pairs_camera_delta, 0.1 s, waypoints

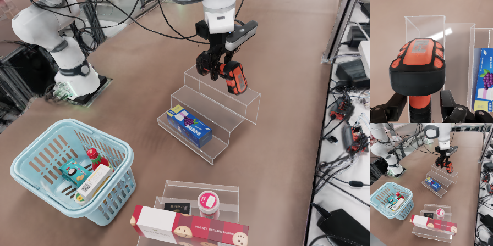R 122 -172 859, 12 66 74, -71 58 -40, 50. Camera 734, -12 -66 -74

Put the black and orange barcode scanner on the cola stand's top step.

position x=+0 y=-2 z=+1 rotation rx=-0.1 ry=-0.1 rz=+0.1 grip=-1
